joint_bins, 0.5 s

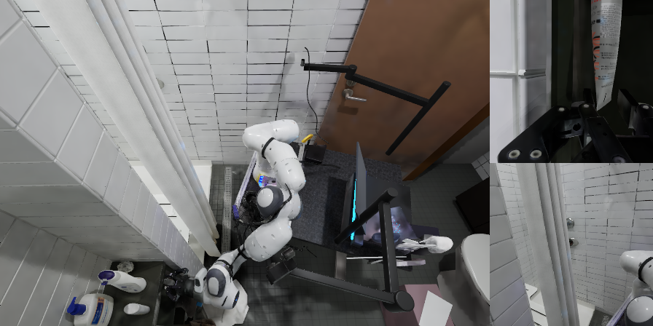R joints -60 -86 131 -83 -35 136 133, 309 647 -39, 97 3 -23, -3 100 0, 28. Camera -79 699 1120, 16 -55 -82, -96 -27 0

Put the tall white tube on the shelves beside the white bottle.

125 131 132 128 121 126 131 83
